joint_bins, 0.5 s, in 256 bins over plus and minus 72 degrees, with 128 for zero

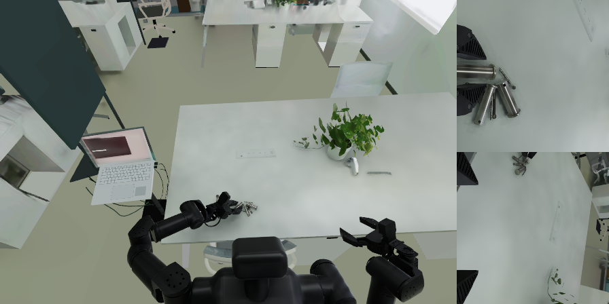R joints 26 -21 -75 -153 0 74 95, 272 -449 272, 75 31 -59, 39 -92 0, 108. L joints -65 50 -91 -104 69 23 6, 495 19 27, 45 -60 -66, -80 -60 -1, 34. Camera -95 66 1234, 64 0 -77, -4 -100 -3

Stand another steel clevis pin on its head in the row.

128 128 128 128 128 128 128 255 129 128 128 129 128 127 128 0
